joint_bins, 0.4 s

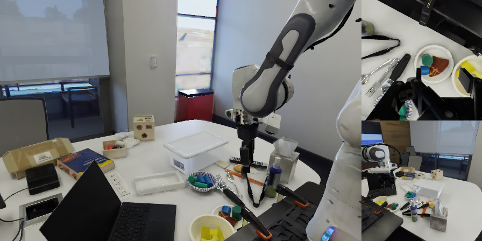R joints 1 -8 -6 -166 -15 150 -20, 302 -38 248, -15 -10 -98, -45 89 -2, 62. Camera -87 588 664, 73 -59 -34, -61 -79 3

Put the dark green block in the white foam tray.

129 177 125 139 117 172 130 174
